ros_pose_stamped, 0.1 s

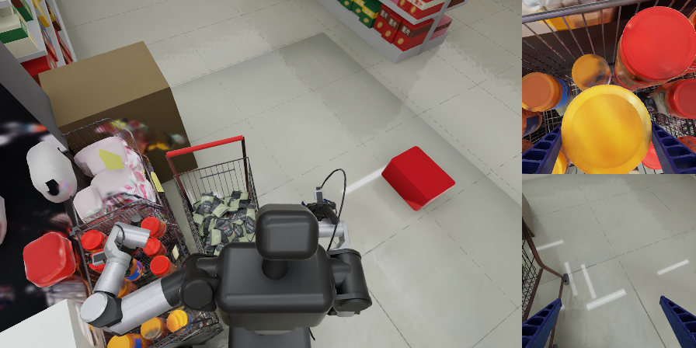R 434 -231 211, 79 10 -60, 13 -99 1, 103. L 118 612 278, -17 47 -86, 94 34 0, 85. Camera -167 39 1485, 51 -1 -86, -1 -100 0
right_pose: {position: {x: 0.4337, y: -0.2315, z: 0.2114}, orientation: {x: -0.893, y: -0.060, z: -0.445, w: 0.024}}
right_gripper: {position: 0.1034}
left_pose: {position: {x: 0.1180, y: 0.6117, z: 0.2779}, orientation: {x: -0.557, y: -0.789, z: -0.151, w: 0.212}}
left_gripper: {position: 0.0851}

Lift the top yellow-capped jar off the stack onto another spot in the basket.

left_pose: {position: {x: 0.1402, y: 0.6129, z: 0.2534}, orientation: {x: -0.555, y: -0.790, z: -0.150, w: 0.214}}
left_gripper: {position: 0.0745}
